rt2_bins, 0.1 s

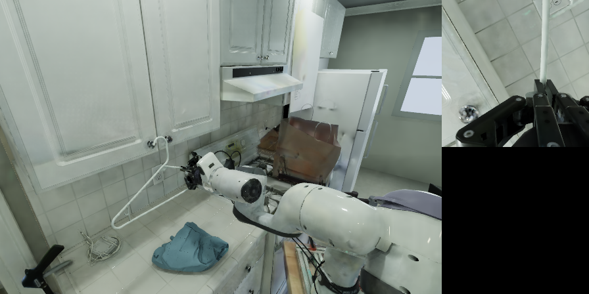R 587 -112 390, 79 -59 -19, 13 46 -88, 7. Camera 329 567 777, 15 -91 -38, -99 -16 0

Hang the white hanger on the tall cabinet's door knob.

0 131 125 129 128 128 128 255
